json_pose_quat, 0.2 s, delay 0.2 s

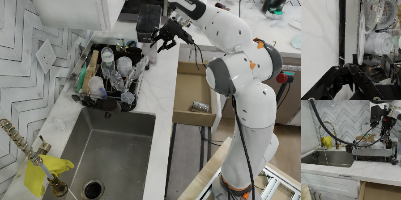R 638 -194 236, 33 50 -80, 66 48 58, 44. Camera 13 501 931, 44 -47 -76, -73 -69 0
{"arm": {"position": [0.638, -0.194, 0.236], "rotation": [0.048, 0.402, 0.859, 0.313], "gripper": 0.044}}

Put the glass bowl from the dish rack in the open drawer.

{"arm": {"position": [0.642, -0.192, 0.230], "rotation": [0.047, 0.405, 0.859, 0.310]}}
